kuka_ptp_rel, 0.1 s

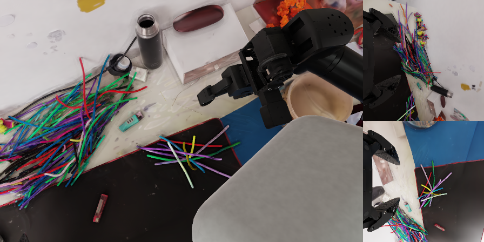R joints -21 -42 28 -117 31 -41 92, 340 -121 155, 7 31 -95, 13 94 32, 92. L joints 33 8 59 -140 0 45 -77, 266 444 216, 74 -31 -60, -37 -93 1, 92. Camera 160 70 905, 23 -11 -97, -44 -90 0

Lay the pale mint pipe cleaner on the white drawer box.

R: PTP_REL {A1 -0.09, A2 -0.04, A3 0.03, A4 0.04, A5 -0.17, A6 -0.21, A7 0.16}
